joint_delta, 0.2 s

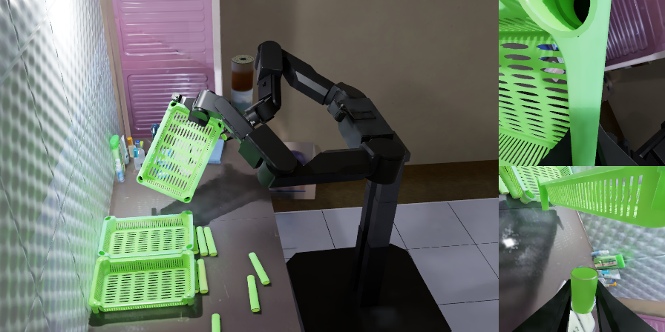R joints -113 38 115 -125 -49 -33 59, 589 -96 242, 88 18 -45, 48 -39 78, 24. L joints 98 -11 -64 62 115 29 -72, 678 -64 352, 12 -74 -66, -46 -63 63, 13. Torso joints 120. Base. Camera 727 1524 1223, -11 -82 -56, -99 14 0

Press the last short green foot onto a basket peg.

R500503506491582452523476 L500500500500500500500487 B500500500
